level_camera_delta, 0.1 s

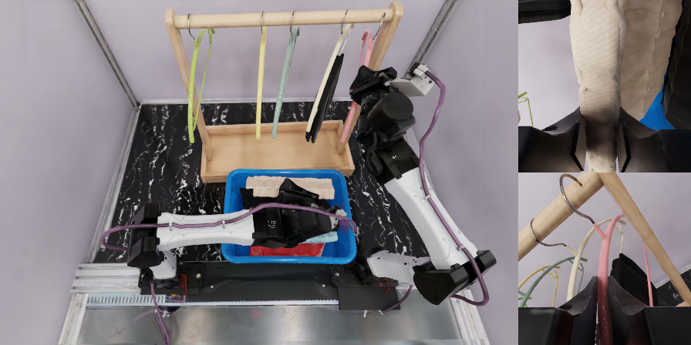R 250 461 541, 24 -18 95, 80 60 -8, 11. L 77 697 357, 29 44 85, -6 89 -45, 25. Camera 957, -1 87 50, 100 1 0

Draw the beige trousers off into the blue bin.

R501484518507494504489 L494515458494498497475
